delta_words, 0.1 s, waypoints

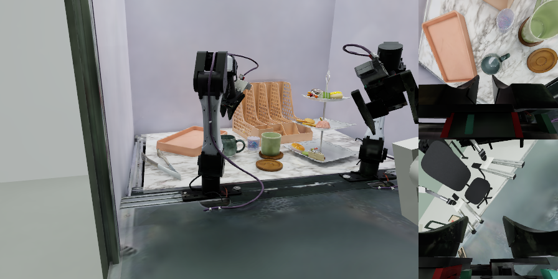R 449 181 699, -40 34 -85, -73 45 52, 88. L 79 286 1244, 19 83 52, 75 22 -62, 32. Camera 478, 0 30 95, 100 0 0

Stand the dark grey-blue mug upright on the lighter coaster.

R right 0 cw 1 L left 16 down 12 away 31 tipaway 3 tipright 2 open 1
